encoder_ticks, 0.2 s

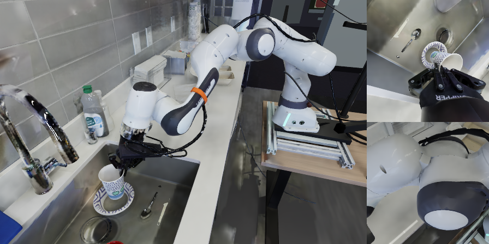R joints 34 62 17 -65 -25 145 103, 594 607 150, 24 25 -94, 67 65 35, 9. Camera 214 1039 742, 26 -78 -57, -95 -32 0
2438,2758,2241,1306,1765,3698,3222,9

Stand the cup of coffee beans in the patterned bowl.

2441,2772,2236,1327,1762,3703,3223,9
